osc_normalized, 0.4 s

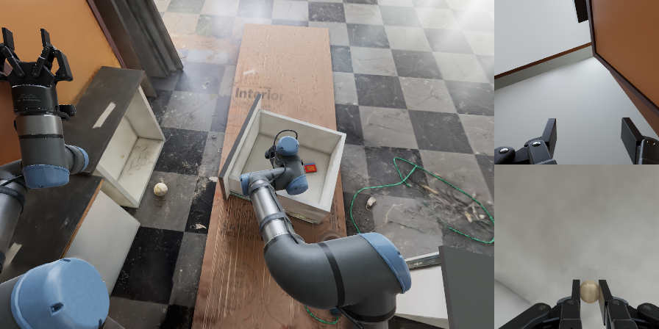R 746 -160 80, 1 0 -100, 44 -90 0, 19. L 695 437 779, 82 18 55, -31 94 16, 61. Camera 256 -72 1091, 49 5 -87, 11 -99 0

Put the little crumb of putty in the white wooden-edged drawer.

[0.003, -0.001, -0.050, 0.000, 0.000, 0.000, 0.99, 0.000, 0.000, 0.000, 0.000, 0.000, 0.000, -0.37]
